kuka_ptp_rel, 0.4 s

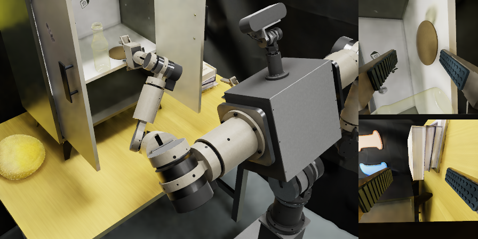R joints 110 -106 49 87 -83 -44 -19, 563 -232 120, 98 -2 -17, -17 0 -98, 76. L joints -160 -111 137 -89 16 80 55, 767 121 357, 88 -28 -39, -38 12 -92, 64. Base. Camera -450 935 1248, 56 -51 -65, -67 -74 0

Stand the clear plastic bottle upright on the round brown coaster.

L: PTP_REL {A1 1.77, A2 1.36, A3 2.51, A4 -6.30, A5 0.45, A6 4.55, A7 -0.67}
L: GRIP(65.5)
